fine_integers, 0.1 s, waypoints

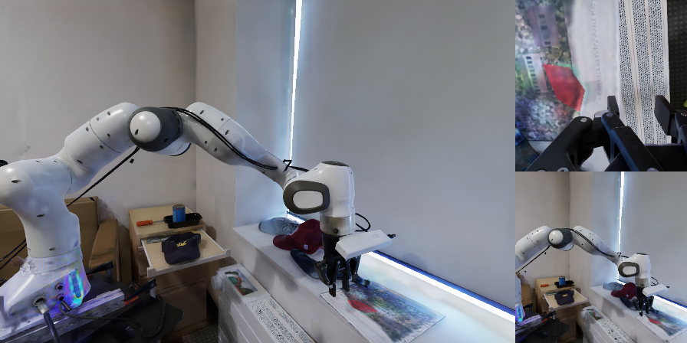R 703 341 84, 10 7 -99, -66 -74 -11, 42. Camera 771 -298 476, -45 88 -12, 89 46 2
70275,34123,8388,-28446,10791,-1012,4249

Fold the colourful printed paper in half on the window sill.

73722,35153,7491,-28474,9743,-637,4158
